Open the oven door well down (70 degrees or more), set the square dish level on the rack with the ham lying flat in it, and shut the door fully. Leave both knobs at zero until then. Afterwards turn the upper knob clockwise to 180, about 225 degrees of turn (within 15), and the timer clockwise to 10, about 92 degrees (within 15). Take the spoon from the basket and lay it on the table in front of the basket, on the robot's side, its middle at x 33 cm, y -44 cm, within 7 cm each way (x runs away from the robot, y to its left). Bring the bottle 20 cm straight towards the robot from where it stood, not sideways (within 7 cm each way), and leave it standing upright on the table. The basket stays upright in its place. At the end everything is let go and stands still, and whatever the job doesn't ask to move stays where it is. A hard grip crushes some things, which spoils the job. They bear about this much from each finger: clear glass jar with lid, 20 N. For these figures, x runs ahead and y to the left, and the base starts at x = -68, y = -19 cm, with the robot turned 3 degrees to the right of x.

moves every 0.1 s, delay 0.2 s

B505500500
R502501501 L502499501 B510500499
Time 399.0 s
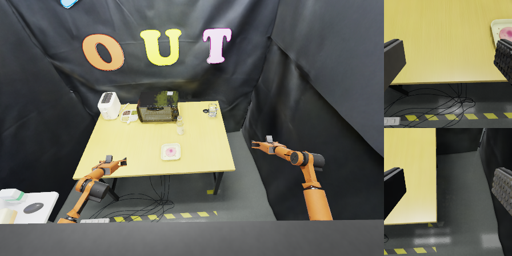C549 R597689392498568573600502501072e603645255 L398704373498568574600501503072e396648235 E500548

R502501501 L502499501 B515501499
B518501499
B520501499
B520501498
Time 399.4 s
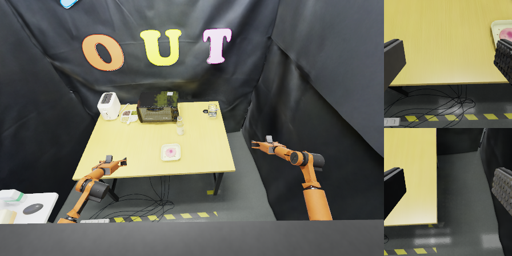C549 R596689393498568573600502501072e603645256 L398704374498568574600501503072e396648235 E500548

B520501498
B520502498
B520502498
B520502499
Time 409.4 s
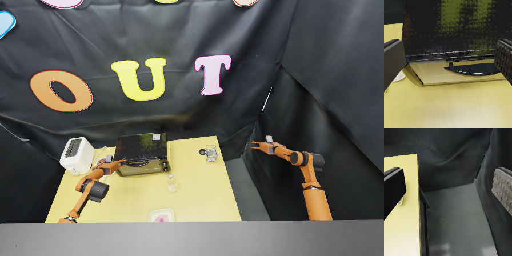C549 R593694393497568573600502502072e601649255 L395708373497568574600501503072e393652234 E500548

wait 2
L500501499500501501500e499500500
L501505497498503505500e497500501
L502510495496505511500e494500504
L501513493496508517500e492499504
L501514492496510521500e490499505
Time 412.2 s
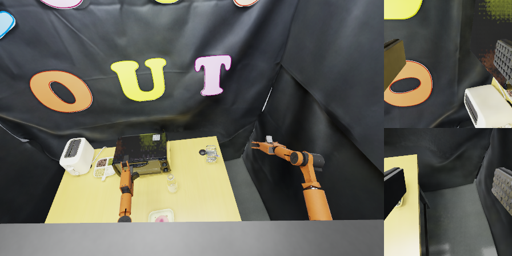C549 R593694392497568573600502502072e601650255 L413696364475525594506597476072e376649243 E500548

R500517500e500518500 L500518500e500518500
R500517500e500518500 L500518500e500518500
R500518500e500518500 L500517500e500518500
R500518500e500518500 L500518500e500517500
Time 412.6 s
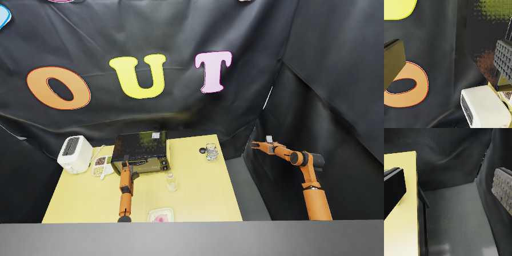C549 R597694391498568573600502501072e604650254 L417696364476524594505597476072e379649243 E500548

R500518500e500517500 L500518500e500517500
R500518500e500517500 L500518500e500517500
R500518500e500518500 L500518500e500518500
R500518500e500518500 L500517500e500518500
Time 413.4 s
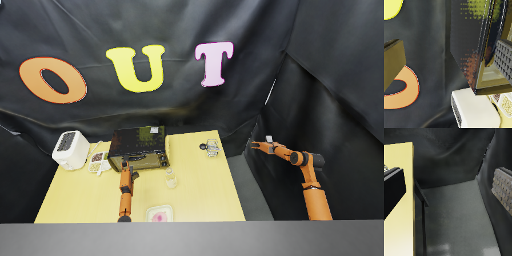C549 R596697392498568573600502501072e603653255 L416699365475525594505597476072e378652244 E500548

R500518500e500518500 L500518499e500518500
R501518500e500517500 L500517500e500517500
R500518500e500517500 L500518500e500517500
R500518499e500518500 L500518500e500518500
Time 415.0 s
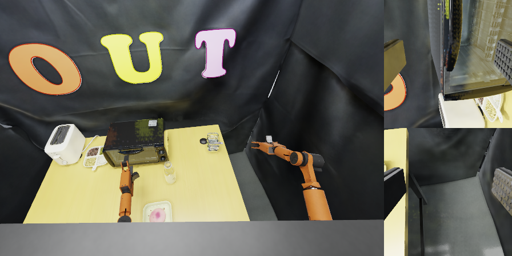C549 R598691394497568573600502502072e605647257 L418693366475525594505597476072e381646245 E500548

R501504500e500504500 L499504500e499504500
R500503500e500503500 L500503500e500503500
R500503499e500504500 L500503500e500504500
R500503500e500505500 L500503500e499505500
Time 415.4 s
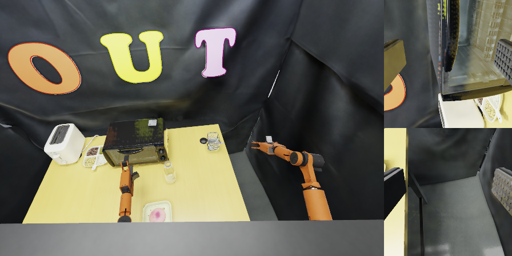C548 R594691393498568573600502501072e601647256 L414693366475525594505597476072e376646245 E500548

R500503500e501506501 L500503500e499506500
R500503500e500505500 L500504500e500505500
R500503500e500504500 L500503500e500504500
R500503500e500505500 L500503500e499504500
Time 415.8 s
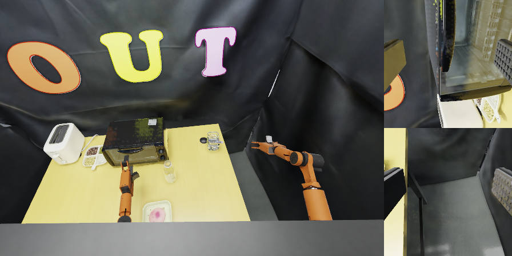C548 R594691393498568573600502501072e601647256 L414693366476525594505597476072e376646245 E500548

Re500505500 Le499504500
Re500502500 Le500502500
Re500501500 Le500501500
Re500501500 Le500501500
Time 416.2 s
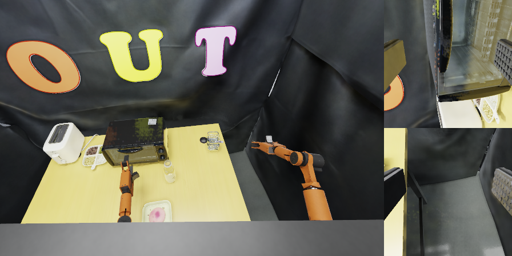C549 R590695392498568573600502501072e597650255 L410697364475525594505597476072e373650243 E500548

Re500501500 Le500501500
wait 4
L499503515503500501474
L498505531506501501474
L496504533505501501481
L496503529504500501500e513501516
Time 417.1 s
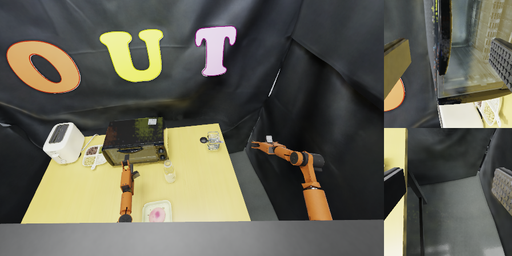C549 R590695392498568573600502501072e597650255 L410698368476522594505598479056e374650246 E500548

L496503523e512502510
L497503517
L499502509
L500500502
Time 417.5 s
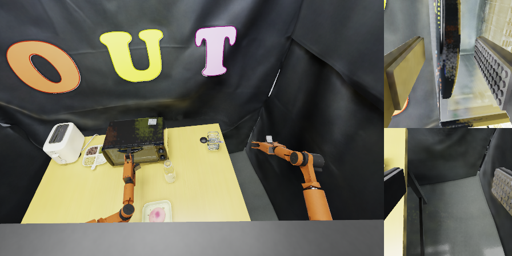C549 R590695392498568573600502501072e597650255 L408699380476517596504599483043e378649253 E500548

hold
hold
L500501500500500500495
L500501500500500500495
L500501500500500500495
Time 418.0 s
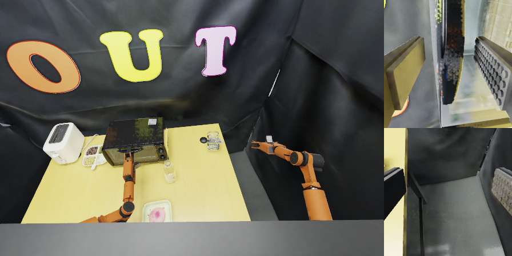C549 R590695392498568573600502501072e597650255 L408699381476517596503599484043e379649255 E500548

L500501500500500500493
L500500500500500500493
L500500500500500500493
L500501500500500500493
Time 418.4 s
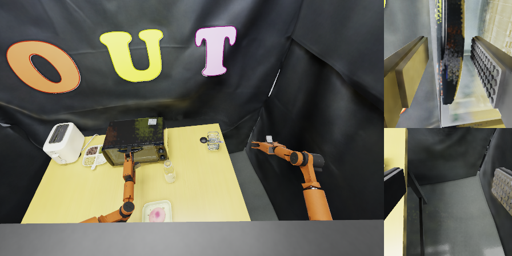C549 R590695392498568573600502501072e597650255 L408699381476517596503599484035e379649255 E500548

L500501500500500500493
L500500500500500500493
L500500500500500500493
L500501500500500500493
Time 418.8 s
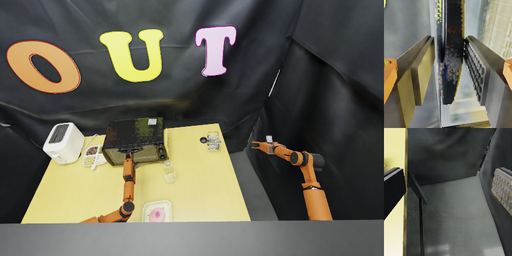C549 R590695392498568573600502501072e597650255 L408699381476517596503599484025e379649255 E500548

L500501501500500500493
L500501501500500500493
L500500500500500500495
L500500500500500500506
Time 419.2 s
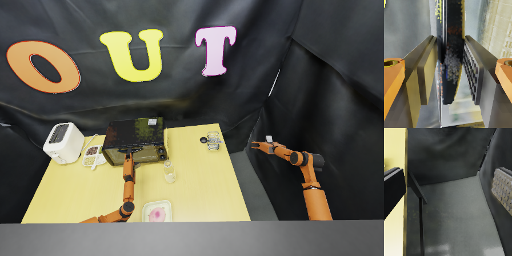C549 R590695392498568573600502501072e597650255 L408699381476517596503599484021e379649255 E500548

L501502493
L502503486501500501500
L501505479503500501500
L503507474504500501500
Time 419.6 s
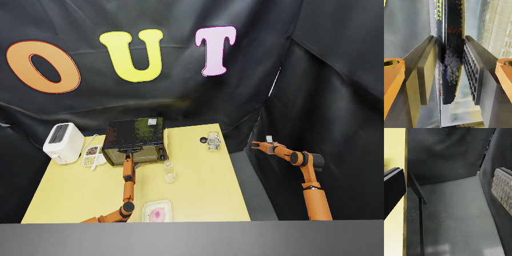C549 R590695392498568573600502501072e597650255 L408699380476516596504599484021e379649254 E500548

L503510472504500502500
L503512473503500502506
L503514473503500502500
L503516474503500501506e513505486
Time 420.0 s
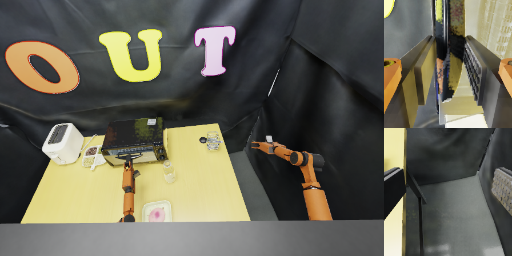C549 R595693393498568573600502501072e601649256 L413700372475510596503600491024e384649251 E500548

L502510485e509504490
L501504496
L500502500
L500502499
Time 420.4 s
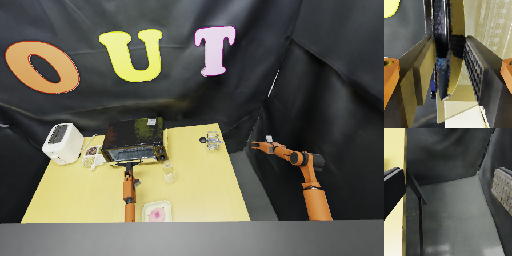C549 R595693393498568573600502501072e601649256 L414703364475505597502600495025e388650247 E500548

L500502499
L500502499
L500502499
L500502500
L500502500500501501540
L500502500500501501540
L500497507489500498538
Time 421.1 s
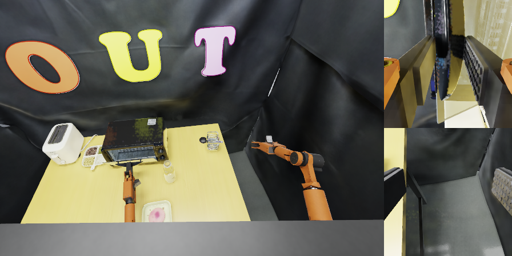C549 R595693393498568573600502501072e601649256 L414704364476506597502600495029e387650246 E500548

L499493515478500495520
L498494518475500492508
L498496521475499492500
L499503517475499491500
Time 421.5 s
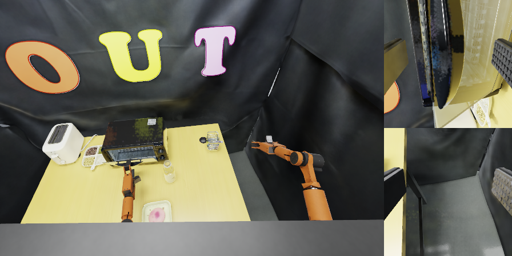C549 R595693393498568573600502501072e601649256 L414704367477529593504596471070e382649243 E500548

L500512512475499491500
L501519498480499493500
L502522487485499495500
L502521476489500498500
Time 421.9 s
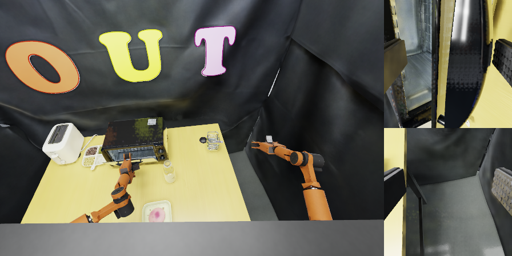C549 R595693393498568573600502501072e601649256 L415706373481563575515578439070e380648250 E500548

L503516471492500498500
L502517469490500498500
L502520467488499497500e499501493
L502523470488499497500e500501496
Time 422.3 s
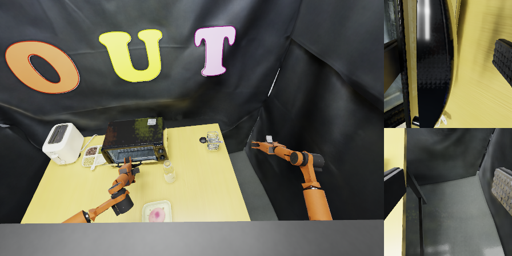C549 R595693393498568573600502501072e601649256 L416713363485575564518566427070e379647251 E500548

L502525472487499497500
L502526476487500497500
L501527479488500497500
L500522485490499498500
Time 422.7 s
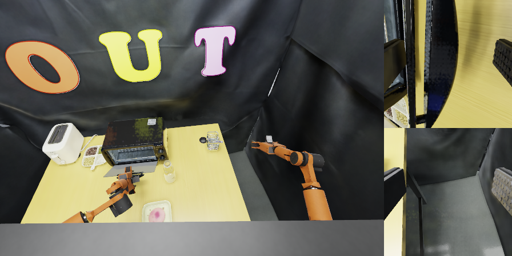C549 R595693393498568573600502501072e601649256 L418723350489587548521550416071e378647250 E500548

L499517491492499498500
L499516493494499498500
L499516494494499499500
L499509497496500500500
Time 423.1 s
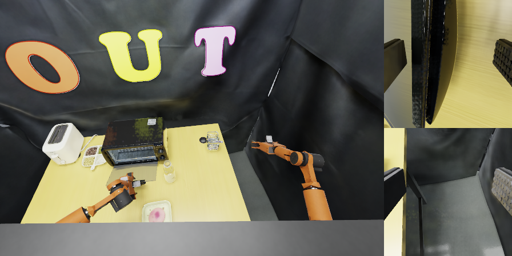C549 R595693393498568573600502501072e601649256 L418732344492593535522536409071e378647253 E500548

L499502500
L498501500
L498501500
L498501500
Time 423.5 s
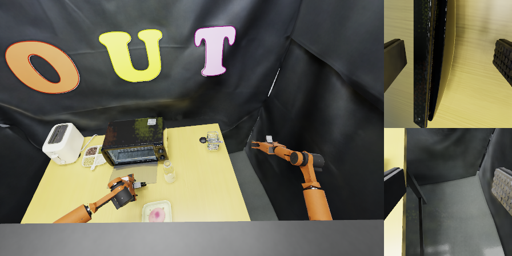C549 R595693393498568573600502501072e601649256 L418735343493595531523532408071e379647255 E500548

hold
L500485492
L501468484
L512475470502501500500
L523486459504502501500
L530496453505503501500
L534502452505503501500
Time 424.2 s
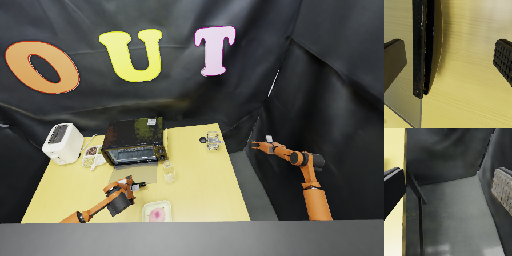C549 R595693393498568573600502501072e601649256 L422726333492594533521534408071e378647248 E500548

L534503450505503501500
L534503450505503501500
L532504452505503501500e525500445
L532504455505503501500e529497443
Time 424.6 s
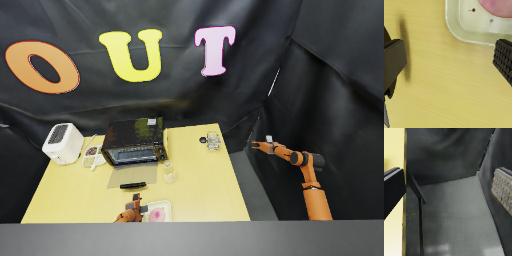C549 R595693393498568573600502501072e601649256 L436726313492591541517542411071e384650229 E500548

L529506455504502500500
L527506458503502500500
L525506460503502501500e525489456
L524506461503502501500e528485452
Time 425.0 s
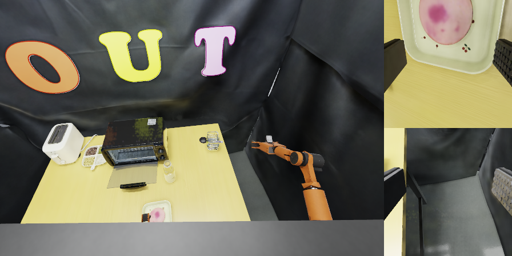C549 R595693393498568573600502501072e601649256 L449728294493588547513548413071e394648209 E500548

L514504476
L504502494
hold
hold
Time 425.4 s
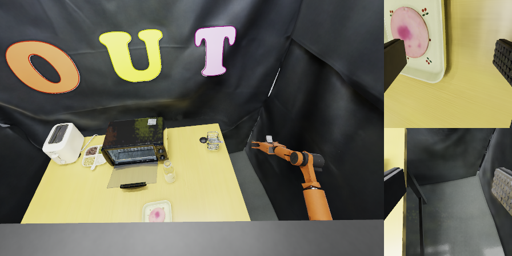C549 R595693393498568573600502501072e601649256 L458730280494587549510550414071e401644195 E500548

hold
hold
L498510508500499500460
L496520516500497500460
L497521517500497500460e514503505
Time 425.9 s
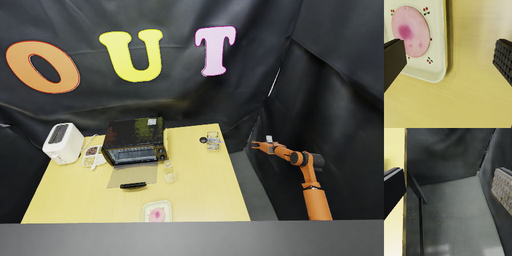C549 R595693393498568573600502501072e601649256 L457731281494587550511550414067e402645196 E500548

L498518515500499500479e514501502
L499515510
L500512508
L499511508
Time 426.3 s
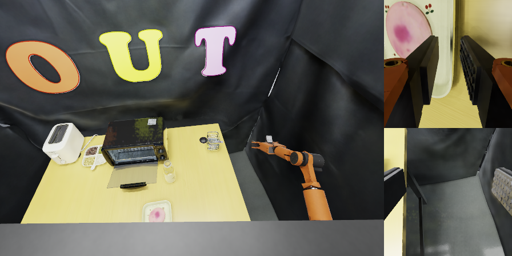C549 R595693393498568573600502501072e601649256 L456739288492586550513550415019e406646199 E500548

L499511507
L499507504
L500502501e504500498
Le504499497
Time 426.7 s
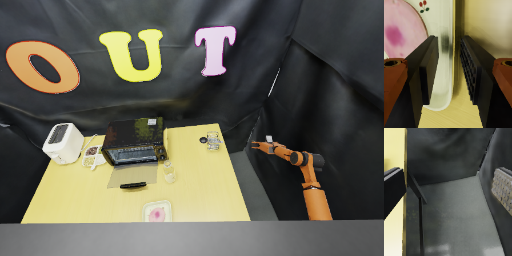C549 R595693393498568573600502501072e601649256 L455743291492586550513550414019e406647202 E500548

hold
hold
hold
L500500500500499500495
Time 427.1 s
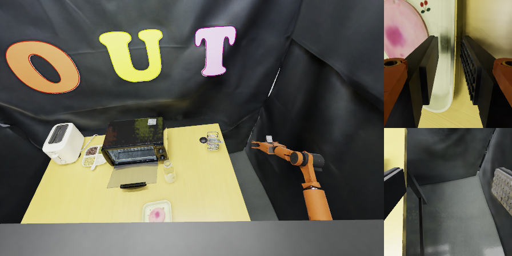C549 R595693393498568573600502501072e601649256 L455743291492586550513550415020e407647202 E500548

L500500500500500500495
L500501500500500500495
L500501500500500500494
L500500500500500500494
L500500500500500500495
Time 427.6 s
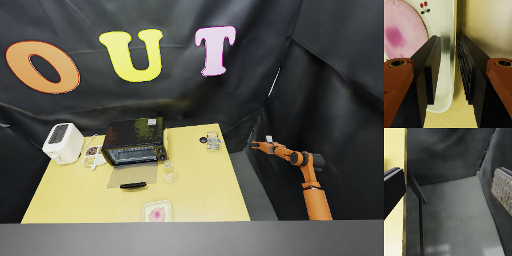C549 R595693393498568573600502501072e601649256 L456743291492587550514550415014e407647202 E500548

L500500500500500500495
L500501500500500500495
L500501500500500500495
hold
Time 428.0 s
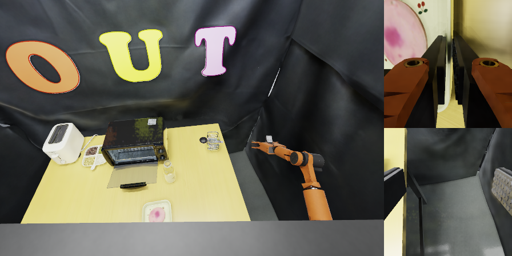C549 R595693393498568573600502501072e601649256 L456744291492587549513550414005e407647202 E500548

hold
hold
L500493500500500500507
Re500501500 L500493500e495501502
Re500501500 Le491504509
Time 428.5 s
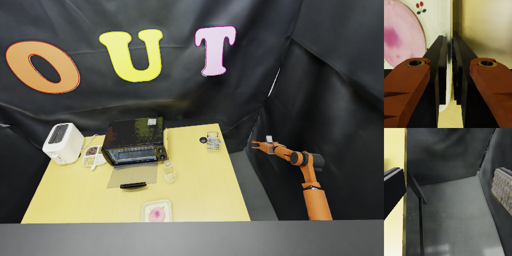C549 R595693393498568573600502501072e601649256 L456743291492587549514550414004e407647202 E500548

L500493499
Re500501500 L500492501e496501502
L499489500
Re500501500 L500491500e494502503
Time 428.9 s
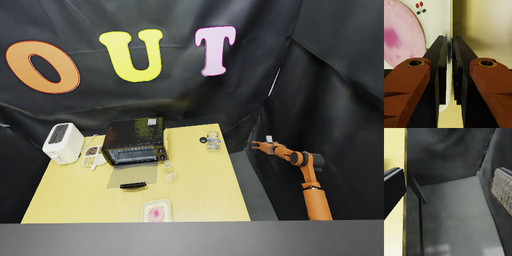C549 R595693393498568573600502501072e601649256 L456740291492587549513550414004e404647203 E500548

L500488500
L499491500
L500498500
hold
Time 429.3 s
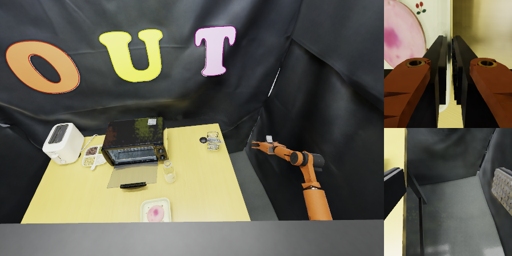C549 R595693393498568573600502501072e601649256 L455735291492587549514550414004e402648204 E500548

hold
R479500493502497500485 L493488509
R457499486503493501485 L487475518
R450500482503492501489 L482468524e498500498
R451500482503493501500 L480465527500501500500e499500500
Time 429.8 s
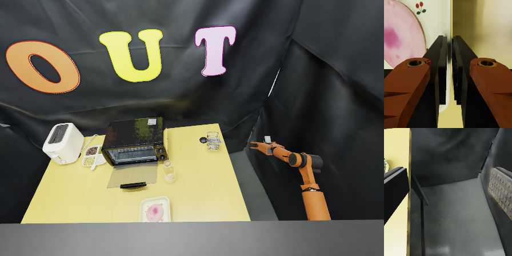C549 R589692391496566575600502504062e600649253 L454731293492587549513550414004e402648204 E500548

R450500483503492501500 L475479533
R450500483504492501500 L471493541500501499500
R450499483504493501500 L467498544
R450500483503492501500 L468499545501501500500
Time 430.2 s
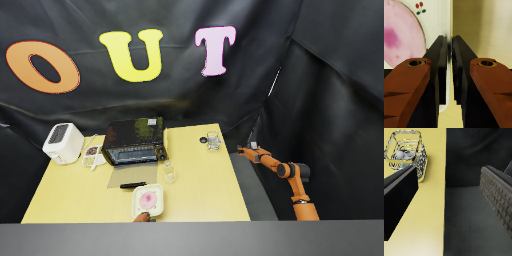C549 R568692384486562577599503516055e594651245 L444721306493587549512549414004e399649208 E500548

R451499483503492501500 L468499545
R451499483503493501500 L468499545501502500500
R450499483504493501500 L468500544
R451499483504492501500 L467499545
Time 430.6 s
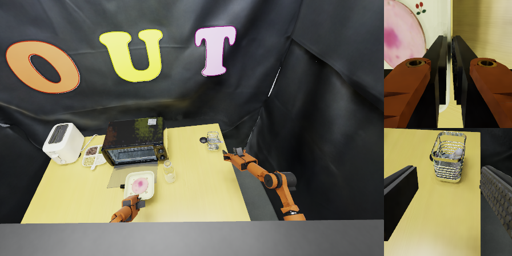C549 R546691377476558578596504527055e589652239 L430720325494587549511550414004e388650223 E500548

R451499483503492501500 L474499548e479495544
R451499483503492501500 L479500551500501500500e483494547
R450499483504492501500 L486501554
R451499483504493501500 L493501556
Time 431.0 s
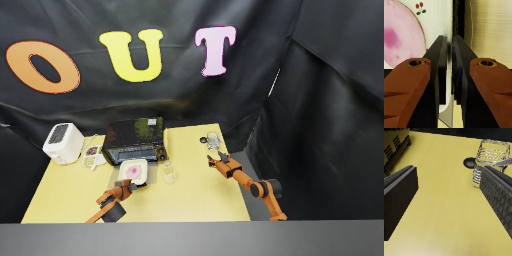C549 R525690369466553577592503539055e584652234 L418721345495587549509550414004e379648239 E500548

R452499483503493501500 L495503552
R452500483503493501500 L495503550
R456502484503493501500 L496505544
R459504484503493501500 L497507538
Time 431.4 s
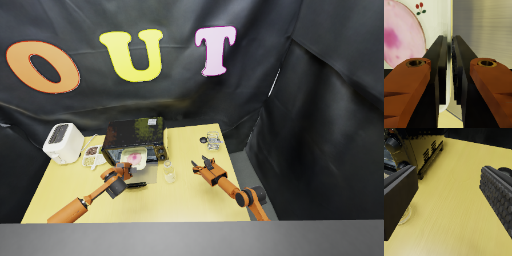C549 R503689362456548576587502549055e580651232 L413722367495587549509550414004e379646258 E500548

R463507484503494501500 L498508530
R466509485503494501500 L499508524
R468510485503494501500 L499509515
R470511485503495501500 L500508510
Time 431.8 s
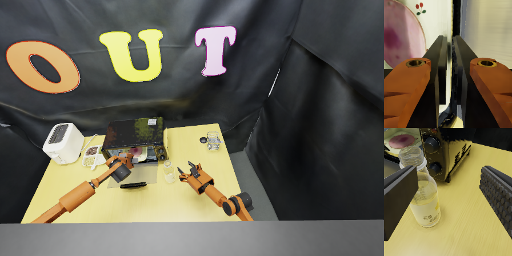C549 R486692354448545573582501558055e577651232 L411726382495587549509550414004e382643271 E500548

R483506492 L500505505
R496501498
hold
hold
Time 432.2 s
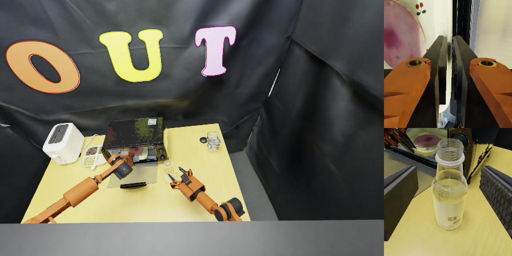C549 R477696349443542571578500562055e576651233 L411729385495587549509550414004e384642274 E500548

L500500501500500500514
L500500501500500500512
L500500503505500501509
L500500505511500501500
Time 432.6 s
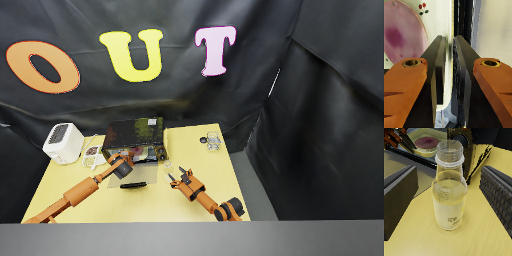C549 R477695349443542571578500562055e576651234 L411728385495587549509550414010e384642274 E500548

L499501505512500501500
L499502505511500502500
L499502507509500502500
L499501509508501501500
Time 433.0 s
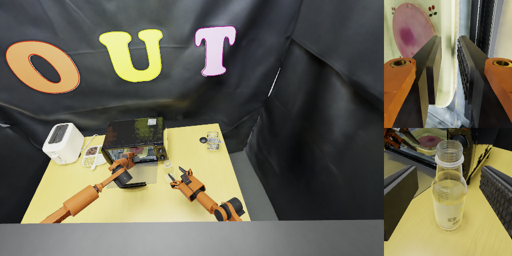C549 R477695349443542571578500562055e576651234 L411726389493578563508563423014e386644268 E500548

L499500509507500501500
L499500509507500501500
L501500505504500500500
hold
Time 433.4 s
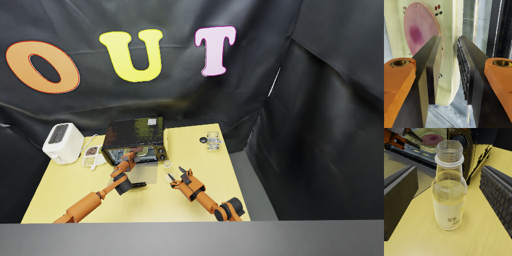C549 R477695349443542571578500562055e576651234 L410726393492569572507572431014e389646264 E500548

hold
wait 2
R491507512
R483514524
R482513526
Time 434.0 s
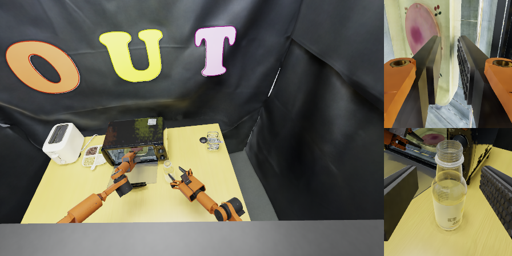C549 R476696350444542571578500562055e575651235 L411727394492568573507574433014e391647263 E500548

R483511523
R485509519
R488506515
R490507513
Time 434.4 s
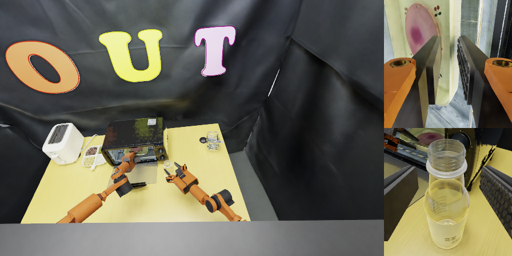C548 R472702362443542571578499562055e572649249 L413726396492568573507574433014e394647265 E500548

R490506512
R494503507
R498501502
R500500500
